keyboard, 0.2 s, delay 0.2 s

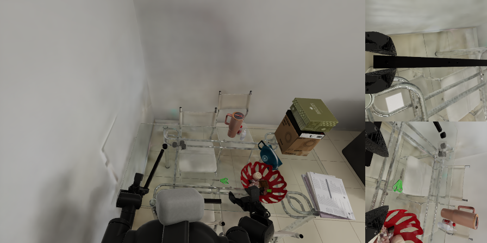R 348 1081 479, -17 58 80, 98 0 20, 92. L -260 1272 566, 16 82 55, 96 0 -27, 25. Camera 1303, 1 71 70, 100 -1 0

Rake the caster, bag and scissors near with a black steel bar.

L> a4 w28 q1 x25
